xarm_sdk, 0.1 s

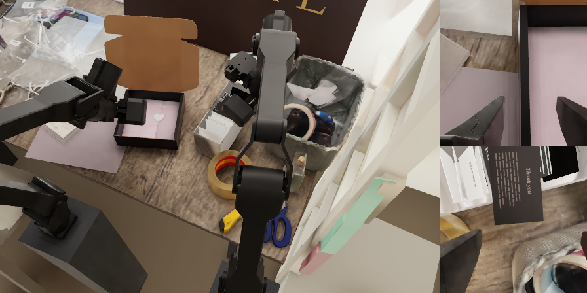R 397 -106 166, 18 21 -96, 93 -36 10, 70. L 292 223 88, 52 15 -84, 30 -96 1, 35. Camera -137 -240 882, 47 19 -86, 38 -92 0
right.set_servo_cartesian([397.3, -105.6, 166.0, 174.0, -15.0, 70.6])
right.set_gripper_position(694)
left.set_servo_cartesian([291.9, 222.6, 88.2, 179.4, -32.6, 17.5])
left.set_gripper_position(350)

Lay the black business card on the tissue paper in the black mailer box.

right.set_servo_cartesian([399.0, -103.6, 163.1, 174.1, -14.4, 72.2])
right.set_gripper_position(693)
